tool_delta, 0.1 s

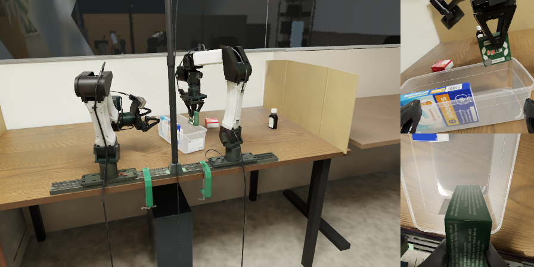R -30 405 1279, -1 100 -5, 84 4 54, 22. L -211 399 1233, 85 6 53, 51 22 -83, 85. Camera 577, 0 36 93, 100 0 0

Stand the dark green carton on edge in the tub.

R499505497496503501489 L500500500500500500501
